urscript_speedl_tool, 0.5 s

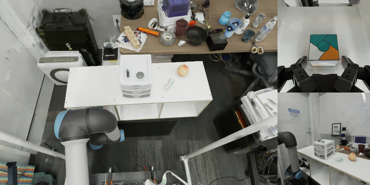R -299 1267 476, -3 77 63, 100 0 5, 74. Camera 1303, 0 89 45, 100 0 0

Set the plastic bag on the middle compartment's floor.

speedl(in_tool([-0.024, 0.006, -0.053, 0.03, -0.08, -0.05]), a=5)
rq_move(32)
